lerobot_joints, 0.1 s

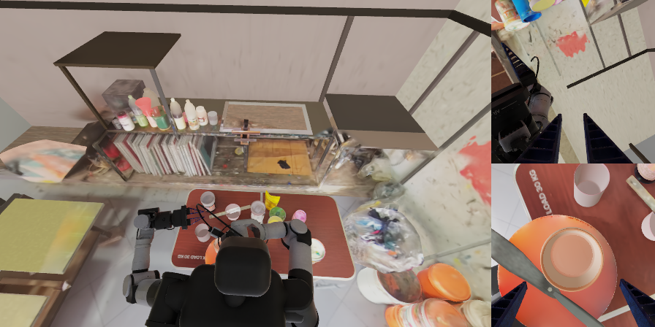R joints -77 -26 57 -124 -65 92 -53, 254 87 293, 15 38 -91, 93 -36 0, 102. L joints -11 45 20 -92 126 87 4, 362 212 406, 27 -95 -14, 91 21 35, 26. Camera -43 -34 1349, 63 3 -77, 5 -100 1
{"right_j1.pos": -76.8, "right_j2.pos": -26.3, "right_j3.pos": 56.8, "right_j4.pos": -123.7, "right_j5.pos": -64.6, "right_j6.pos": 92.4, "right_j7.pos": -53.3, "right_grip.pos": 99, "left_j1.pos": -11.0, "left_j2.pos": 45.2, "left_j3.pos": 20.4, "left_j4.pos": -91.9, "left_j5.pos": 125.9, "left_j6.pos": 86.6, "left_j7.pos": 4.0, "left_grip.pos": 25}

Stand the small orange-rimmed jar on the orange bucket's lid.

{"right_j1.pos": -77.8, "right_j2.pos": -36.0, "right_j3.pos": 53.5, "right_j4.pos": -129.1, "right_j5.pos": -71.3, "right_j6.pos": 90.8, "right_j7.pos": -54.8, "right_grip.pos": 100, "left_j1.pos": -11.0, "left_j2.pos": 45.2, "left_j3.pos": 20.4, "left_j4.pos": -91.9, "left_j5.pos": 125.9, "left_j6.pos": 86.6, "left_j7.pos": 4.0, "left_grip.pos": 25}
